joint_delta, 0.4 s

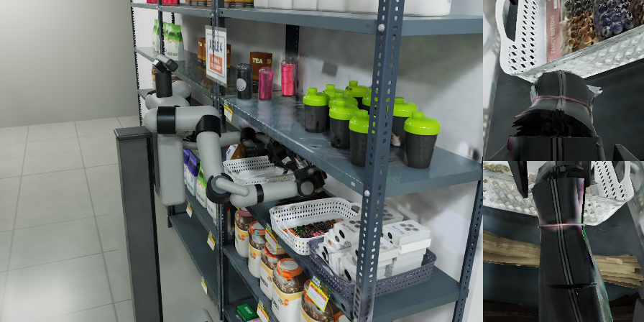R joints 2 45 13 -100 26 -16 -88, 464 -224 174, 16 94 -30, 95 -6 30, 64. L joints -11 24 -32 -116 -15 9 -51, 467 -104 167, 22 -88 -42, -88 1 -48, 42. Camera -354 -1634 815, 35 87 -34, 93 -37 0

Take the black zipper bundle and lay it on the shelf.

R500500500500500500500501 L499497500504505499496458
